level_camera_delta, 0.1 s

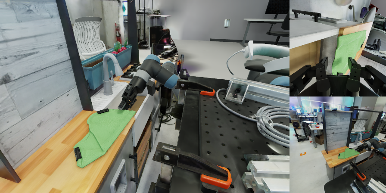R -95 374 562, -47 53 -70, -7 -82 -57, 48. Camera 752, 0 49 87, 100 0 0

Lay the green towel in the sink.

R499497497500500501459
